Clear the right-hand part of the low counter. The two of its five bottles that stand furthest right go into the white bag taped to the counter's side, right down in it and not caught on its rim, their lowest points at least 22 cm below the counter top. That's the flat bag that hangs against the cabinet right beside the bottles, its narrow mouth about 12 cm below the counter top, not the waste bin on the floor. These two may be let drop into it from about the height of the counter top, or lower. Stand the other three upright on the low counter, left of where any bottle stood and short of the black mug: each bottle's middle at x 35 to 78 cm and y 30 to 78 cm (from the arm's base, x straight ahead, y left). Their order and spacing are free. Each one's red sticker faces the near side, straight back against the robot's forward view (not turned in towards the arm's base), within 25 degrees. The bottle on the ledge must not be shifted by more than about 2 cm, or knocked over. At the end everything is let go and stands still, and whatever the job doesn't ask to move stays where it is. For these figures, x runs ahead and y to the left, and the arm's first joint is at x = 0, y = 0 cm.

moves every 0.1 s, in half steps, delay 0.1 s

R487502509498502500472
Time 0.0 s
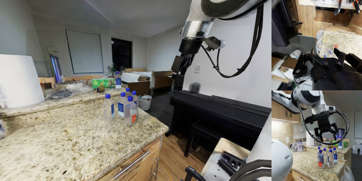C517 R555519357496595532424518437089e618459233

R475506520496504500472
R441512547492510499475
R409516571488516499484
R377522594482522499493
R358528611478526498500
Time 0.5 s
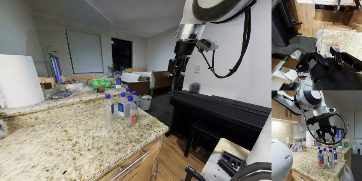C517 R549520362497595531422517440060e613453239

R347532624474526498500
R342536631474528500500
R340536633474528500500
R342536633476528502500
R342534631476528502500
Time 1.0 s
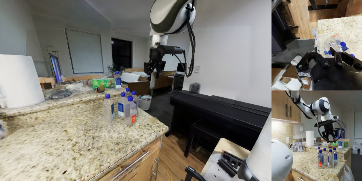C517 R525525380501598520414511451060e592439270

R345532626474528502500
R347534622474528502500
R349538620474528502500
R360554609478526502500
R371568600480522502500
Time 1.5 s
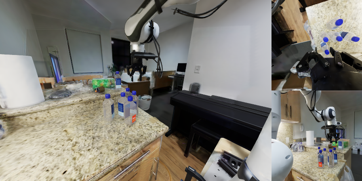C517 R500532400501600508407503464060e573442301

R403568574484516501500
R430560554488512501500
R458534531492508501500
R475510516494506500500
R484492505496504500500
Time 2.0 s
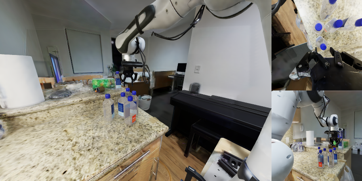C517 R487545412500600502404501471060e561452318

R488486499
R492488497
R492492497
R494494498
R496498500
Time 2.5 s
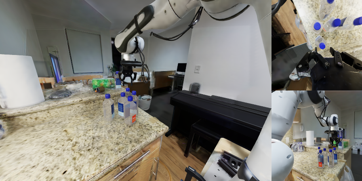C517 R485543412500600501404500472060e560453319

hold
R498504502
hold
hold
hold
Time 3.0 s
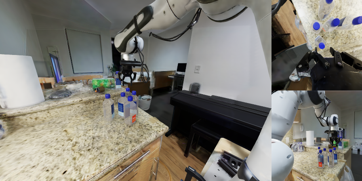C517 R485544412500600500404500472060e559454320

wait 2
R502510498
R504524498
R504540498
R504554496
R504556498
R502554500
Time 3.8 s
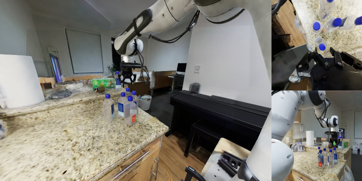C517 R485548411501600498404501472060e559455321

R502536500
R502520500
R502510502
R502504502
R502504502
